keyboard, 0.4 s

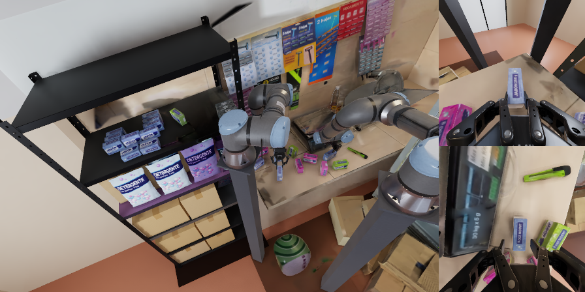R 584 1329 1072, 0 100 0, 49 0 -87, 64. L 197 1348 965, -13 71 -69, -98 0 18, 37. Camera 1428, -14 72 68, 98 19 0

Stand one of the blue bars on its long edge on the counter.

R> d8 f10 s3 e1 x1 L> f9 s2 x37
